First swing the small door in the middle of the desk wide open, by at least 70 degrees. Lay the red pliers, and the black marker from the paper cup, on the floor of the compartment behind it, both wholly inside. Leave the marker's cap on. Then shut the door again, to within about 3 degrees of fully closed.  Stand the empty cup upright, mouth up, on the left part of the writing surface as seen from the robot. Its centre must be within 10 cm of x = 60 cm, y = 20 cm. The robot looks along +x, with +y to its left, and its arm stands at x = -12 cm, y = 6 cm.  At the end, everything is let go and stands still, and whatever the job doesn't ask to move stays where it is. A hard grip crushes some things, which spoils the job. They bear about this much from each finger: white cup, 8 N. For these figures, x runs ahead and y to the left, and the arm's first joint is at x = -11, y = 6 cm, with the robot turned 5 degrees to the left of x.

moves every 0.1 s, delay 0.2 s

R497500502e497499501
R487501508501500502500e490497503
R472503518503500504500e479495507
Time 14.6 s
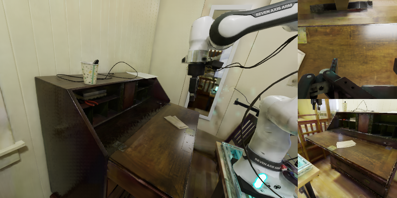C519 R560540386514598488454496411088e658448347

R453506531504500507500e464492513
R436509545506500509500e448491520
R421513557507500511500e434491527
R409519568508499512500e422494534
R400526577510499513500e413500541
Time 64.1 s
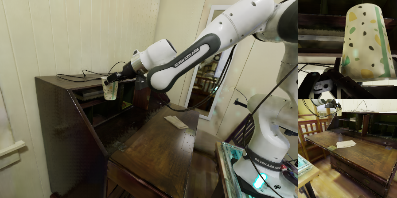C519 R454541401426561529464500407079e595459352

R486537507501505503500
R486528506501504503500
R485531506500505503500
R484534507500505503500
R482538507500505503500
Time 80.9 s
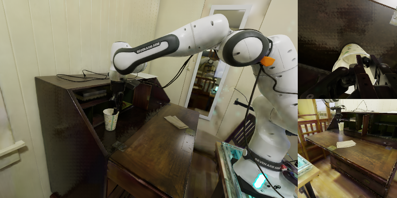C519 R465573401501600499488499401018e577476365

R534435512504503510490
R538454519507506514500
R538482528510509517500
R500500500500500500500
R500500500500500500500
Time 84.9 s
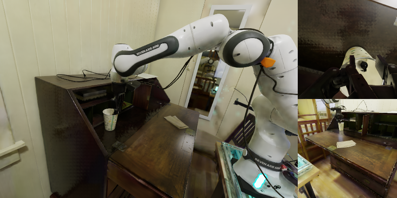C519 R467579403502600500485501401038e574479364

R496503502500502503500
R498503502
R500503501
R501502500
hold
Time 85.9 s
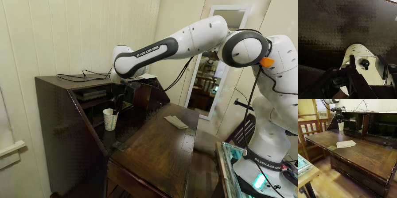C519 R465580403499600500483500401038e574479365

R502498500
R502498500
R502498500
R502498500
hold
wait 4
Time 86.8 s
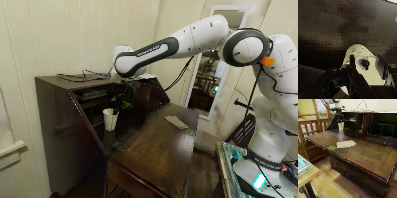C519 R466579403500600500483500401038e575478364

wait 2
R499500501500500499462
R499500501500500499462
R499500501500500499464
R499500501500500499474
R499500500500500499482
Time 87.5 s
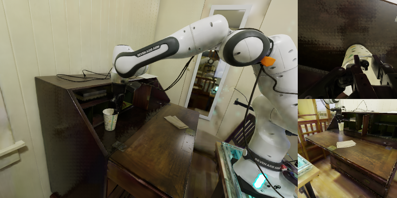C519 R466580403500600500483500401018e575478364

R499500500500500499482
R499500500500500499482
hold
hold
R498501501
R498502502
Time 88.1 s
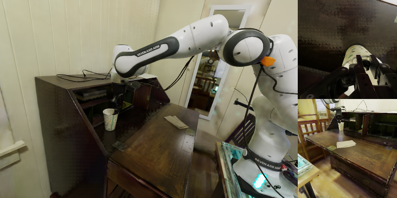C519 R466579403500600500483500401018e575478364

R498502502
R499502502
hold
hold
hold
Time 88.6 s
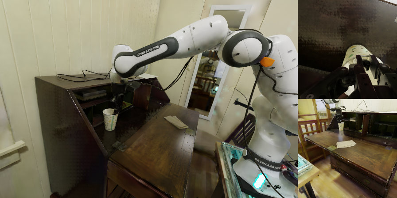C519 R466579403501600500483500401018e574479364

hold
R502494499499500499490
R504487499499500498490
R506477499
R507469499
R511456497500500501490
R515444496500500503490
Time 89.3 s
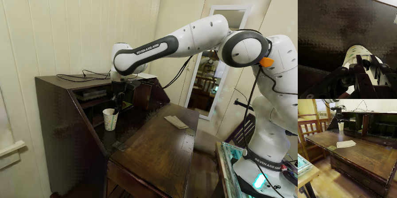C519 R466576404502600500483500401018e575477364

R519436494500500505490
R523432492500500506490
R529444500502502510490
R534457507504504513490
R536480519507506517490
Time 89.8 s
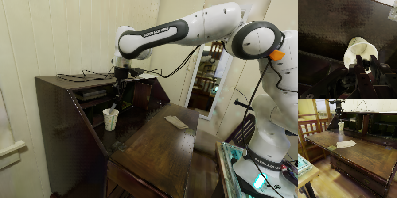C519 R468555405496600503483502402018e582470364

R537499526508508519490
R533509518506506515490
R533515517506506515490
R531515519507507517490
R526511515506506515490
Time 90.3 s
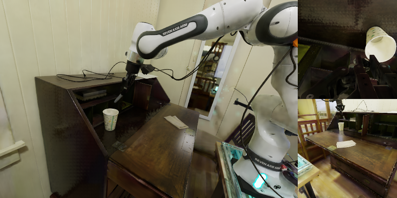C519 R475551418479597515473509404018e595459363

R529512517506506515490
R529512520505506515490
R529513523505507516490
R530517525504507515490
R530519525503507514490
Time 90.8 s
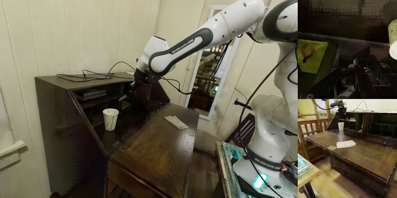C519 R481557430465590527462512409018e600456364

R529520526502508513490
R523515519501506510490
R521516521500506510490e502501514
R519519523500506510490
R521522528501506511490
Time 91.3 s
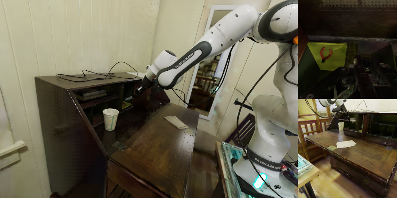C519 R489564442457584534451510413018e600457367

R519518523501504508490
R517520525502504508490
R514520526502504509490
R513522530503504510490
R512518524503503508490
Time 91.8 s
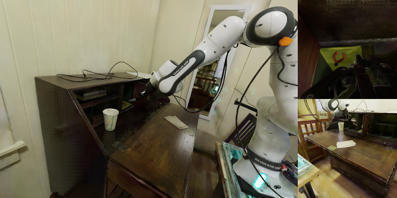C519 R494572453452579537443504418018e597460376

R503519525503501508490
R490519525504498508490
R480520529505496510490
R482515525504497508490
R475516524504496508490
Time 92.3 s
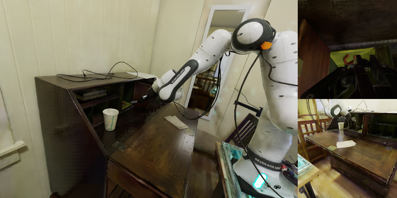C519 R495581463447574540441501419018e595467388

R467514521505494508490
R459513520505492509490
R465510516505494508490
R464511519505494508490
R462511520505494509490
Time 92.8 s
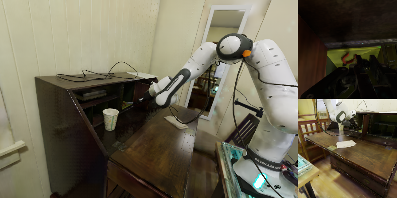C519 R486589470440570539446500416018e591479399

R458510520505494509490
R456510523506495509490
R455510525506496509490
R458507522506496509490
R462506520505497508490
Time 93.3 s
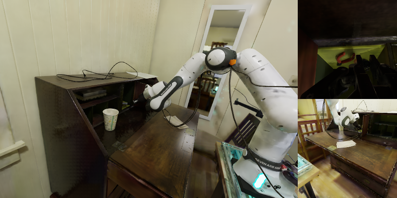C519 R474596477434565538450499413018e587493407

R468504518505497507490
R473501516505497506490
R478499513504498505490
R482499511504498504490
R485499508503498503490
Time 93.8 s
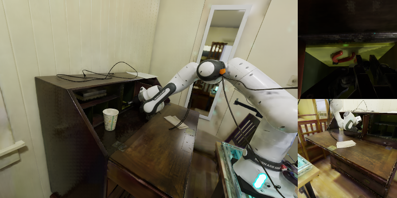C519 R463600482429559538452499412018e583506411

R486499506503498502490
R488500505
R489502504
R489503503
R491503501
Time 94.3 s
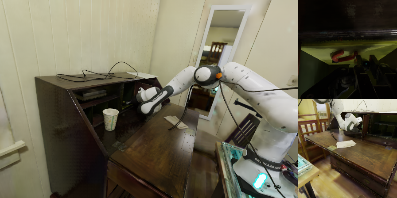C519 R460601485428557539452499412018e582512412

R493502499
R495501498
R496500497
R497500497
R497500497
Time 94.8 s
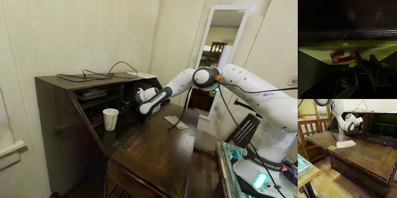C519 R458602486427556539452499412018e582515412

R498500497
R499500498
R500499499
hold
hold
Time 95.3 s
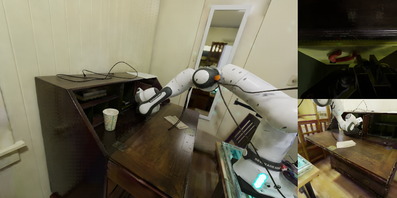C519 R457602485427556539453500412018e582515412

hold
hold
hold
hold
hold
hold
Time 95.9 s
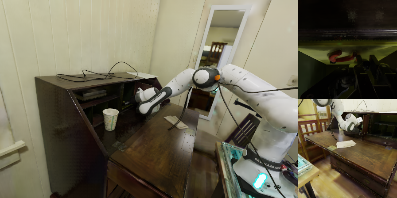C519 R457602485427556539453500412018e582515412

hold
hold
R500499499500500500514
R500499499500500500509
R500499499500500500509
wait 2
